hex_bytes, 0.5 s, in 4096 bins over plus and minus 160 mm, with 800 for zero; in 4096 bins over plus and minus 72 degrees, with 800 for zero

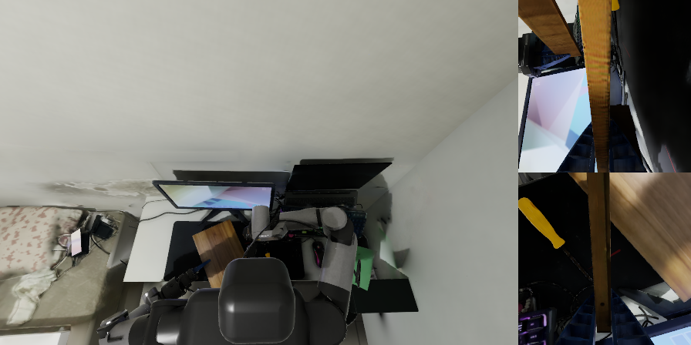R -24 1075 235, -10 99 2, -96 -10 26, 13. L -254 1152 137, 78 7 62, -16 98 9, 11. Camera 1239, 0 87 49, 100 0 0

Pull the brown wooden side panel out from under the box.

81D90181F7C68037D2FFF71F80E8A280696E87EFFF
